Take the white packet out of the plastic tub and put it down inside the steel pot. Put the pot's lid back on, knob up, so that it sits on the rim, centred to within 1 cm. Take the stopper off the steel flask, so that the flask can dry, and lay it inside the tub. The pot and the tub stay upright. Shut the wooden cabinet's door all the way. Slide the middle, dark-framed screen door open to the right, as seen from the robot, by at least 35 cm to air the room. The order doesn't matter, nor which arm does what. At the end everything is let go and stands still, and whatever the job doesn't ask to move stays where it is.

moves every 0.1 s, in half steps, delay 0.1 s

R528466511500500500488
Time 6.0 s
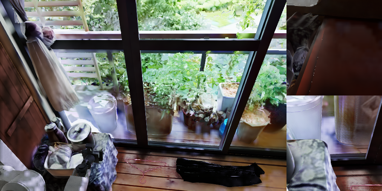C542 R403789443514537592599501485090e374779288 L251717396499600497400499507089e170653326

R555428526500498500488
R571400539503500497482
R568390545506498495489
R560402550505498497485
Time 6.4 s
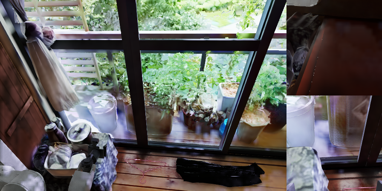C542 R415779446515538591599502483068e379782295 L251717396499600497400499507089e170653326

R558408554507500498491
R557408566509502497489
R555414572510504495494e560512597
R553416578512504495491e558506600
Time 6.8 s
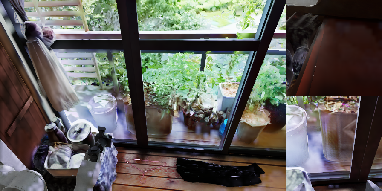C542 R427762457517535592598502481051e388786311 L251717396499600497400499507089e170653326

R555418578511506493494
R555418578510506495491
R554416580512506495494
R555416578512506495490
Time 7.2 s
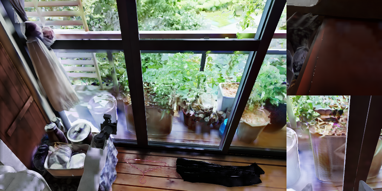C542 R438749472522528593597501477039e398786330 L251717396499600497400499507089e170653326

R553418578510506495493e555478597
R557414577510506495491e560472595
R557414577511506493494
R555414578513506494491
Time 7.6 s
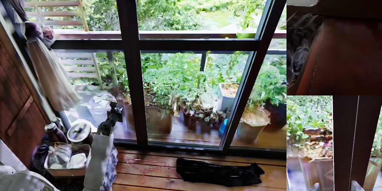C542 R450735486527522594596501472026e406783349 L251717396499600497400499507089e170653326

R551414577512506495494
R552416575510506495491
R554414576510508495494e546450586
R558412575510508495492e549444583
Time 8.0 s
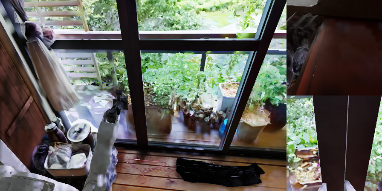C542 R460723502532516593595501467014e411776367 L251717396499600497400499507089e170653326

R559410573513506494500
R559410573513508494491
R556414574510508495495
R532440546508504496500
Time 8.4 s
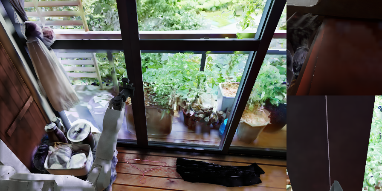C542 R472709516538508592593501462000e418766382 L251717396499600497400499507089e170653326

R510464514
R501488498
hold
hold
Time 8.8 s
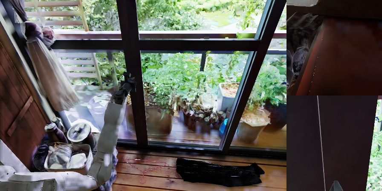C542 R474703521539505592592502461000e419762388 L251717396499600497400499507089e170653326

R503494499
R501494498
R500496500
hold
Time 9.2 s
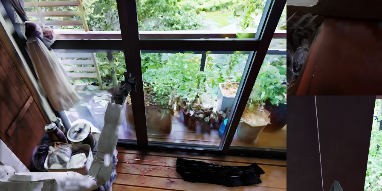C542 R475703520539505592592501461000e420762387 L251717396499600497400499507089e170653326

hold
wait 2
R503500503
R505500510
R507498511
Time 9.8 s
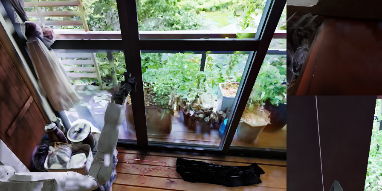C542 R475703521539505592592501461000e420761387 L251717396499600497400499507089e170653326

R507496511
R508494513
R506496513
R503496511
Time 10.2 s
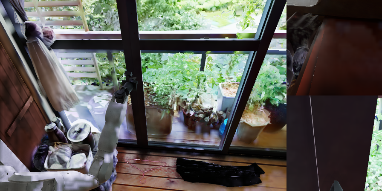C542 R476703523539506592592501461000e421760389 L251717396499600497400499507089e170653326

R501496509
R503496511e511492504
R503496511e511490504
R503496509
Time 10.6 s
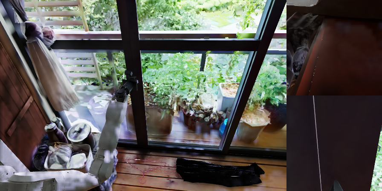C542 R476704525538506592592501462000e421759390 L251717396499600497400499507089e170653326

R503494509
R503496509
R501496509
R500500500
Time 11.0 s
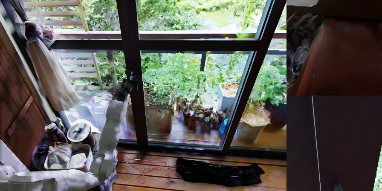C542 R477703526539506592592501461000e422758391 L251717396499600497400499507089e170653326

hold
R500500500
R499498497
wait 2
R499500502
R500502506
R501500509
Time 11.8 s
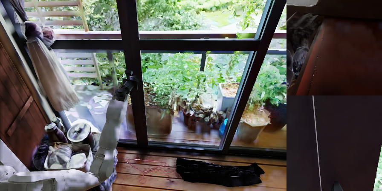C542 R477703526539505592592501461000e422758391 L251717396499600497400499507089e170653326

R507502511
R512502510
R518502504
R519504500
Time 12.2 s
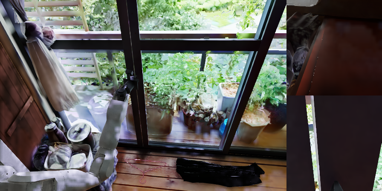C542 R478703526540505592592500460000e422758391 L251717396499600497400499507089e170653326

R522502497
R524502497
R518504502
R523504501
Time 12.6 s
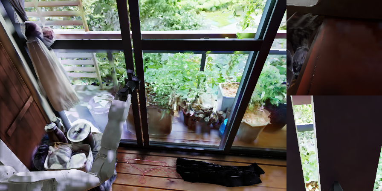C542 R480703526538505593593501462000e424757390 L251717396499600497400499507089e170653326

R523504499
R523504499
R518504502
R520504502
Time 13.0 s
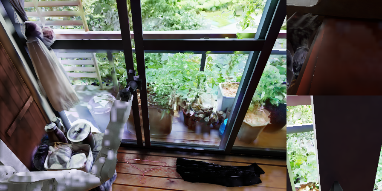C542 R483703526538505593593501462000e426756389 L251717396499600497400499507089e170653326

R522504503e517490499
R520504502e515490499
R516502501
R510502503
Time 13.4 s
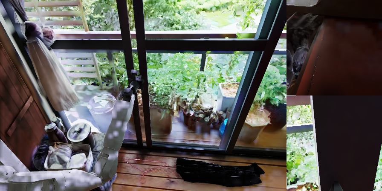C542 R486703525538505592592501462000e428755389 L251717396499600497400499507089e170653326

R506500506
R506500508
R500500500
R500500500
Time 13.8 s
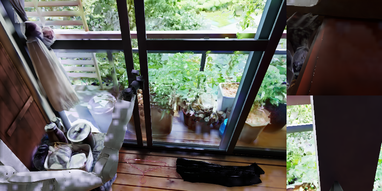C542 R487703525539505592592500461000e429755389 L251717396499600497400499507089e170653326

hold
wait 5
R492500491
R486500483
R468500490
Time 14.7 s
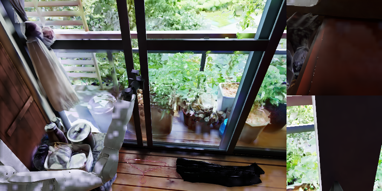C542 R486702524539504592592500461000e428755389 L251717396499600497400499507089e170653326

R456508501
R465508512
R478506522
R499502523
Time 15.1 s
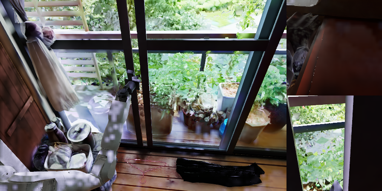C542 R480703525539505592592501461000e425757389 L251717396499600497400499507089e170653326

R508494521
R515490511
R520492502
R524496497
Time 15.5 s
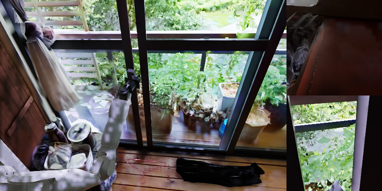C542 R481703529539505592592501461000e425756391 L251717396499600497400499507089e170653326

R524498497498502499500
R533492496498504499500
R540488494500506500500
R554486490500506500500
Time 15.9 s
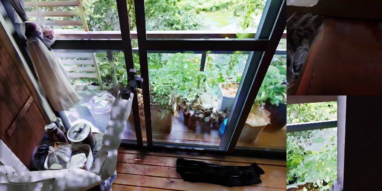C542 R484704529539506592592501461000e427754392 L251717396499600497400499507089e170653326

R572484485500512500500
R595480478501516498500
R610476472501520498500
R590476474501516496500
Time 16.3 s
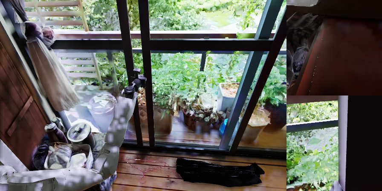C542 R492703529539507592592502460000e430751393 L251717396499600497400499507089e170653326

R586472475501516496500
R588472475503516497500
R582472480503514499500
R589470478503514499500
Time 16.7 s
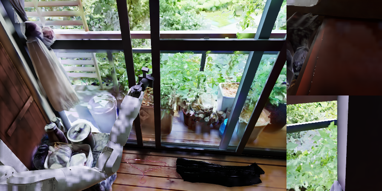C542 R505702527546508589589501454000e434747393 L251717396499600497400499507089e170653326

R596466476503516497500
R599464473503516497500
R600462471503516497500
R600458471503516497500
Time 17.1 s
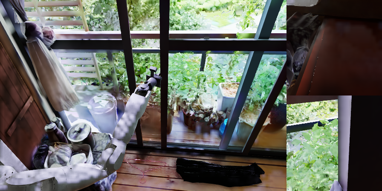C542 R517701525550508586587501450000e438742395 L251717396499600497400499507089e170653326

R600456471504518495500
R600452469506518495500
R600452469504516495500
R598454470504516495500
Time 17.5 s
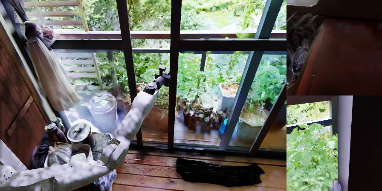C542 R534699523556509582583501444000e443734397 L251717396499600497400499507089e170653326

R596454470504516495500
R596454470505516497500
R582456472505514497500
R574456473504512495500
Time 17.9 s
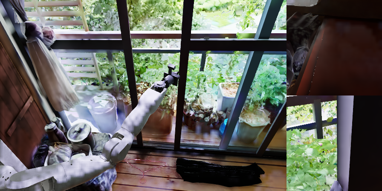C542 R549696521561509578579501438000e447724400 L251717396499600497400499507089e170653326

R564462476503510497500
R555472480503510499500
R541474482503508497500
R535474482503508497500
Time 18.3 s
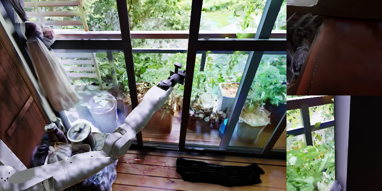C542 R558693519565508576576501435000e450716402 L251717396499600497400499507089e170653326

R535476484501506498500
R533476483501506498500
R531474482503506497500
R528478484503508497500
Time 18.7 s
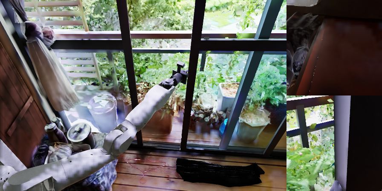C542 R561692518566508575575501434000e450711403 L251717396499600497400499507089e170653326

R528480484503508497500
R530478484503506499500
R526480485503506499500
R519478485
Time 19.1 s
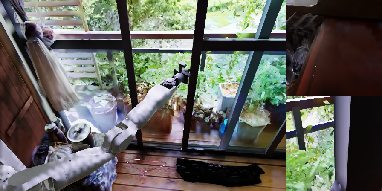C542 R564692518567508574574501433000e451708404 L251717396499600497400499507089e170653326

R512482487
R512484487
R512486487
R512486489
R512486489
